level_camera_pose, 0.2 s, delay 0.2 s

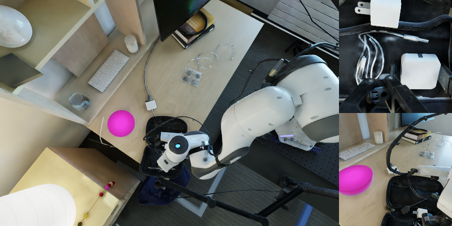R 33 939 -45, -1 98 -21, 100 0 -6, 54. Camera 967, 1 97 23, 100 -1 0
R508735239499598479600500494054

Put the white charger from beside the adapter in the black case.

R508735239500598479600499494054
